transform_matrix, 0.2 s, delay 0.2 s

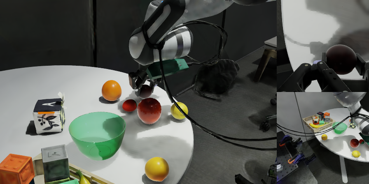R 688 -411 32, 24 -16 -96, 54 84 0, 53. Camera 197 559 576, 42 -79 -45, -88 -47 0
matrix: -0.803 0.544 0.243 0.688 0.519 0.839 -0.162 -0.411 -0.292 -0.004 -0.956 0.032; gripper: 0.053

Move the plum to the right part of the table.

matrix: -0.802 0.540 0.257 0.690 0.517 0.842 -0.154 -0.410 -0.299 0.009 -0.954 0.033; gripper: 0.013
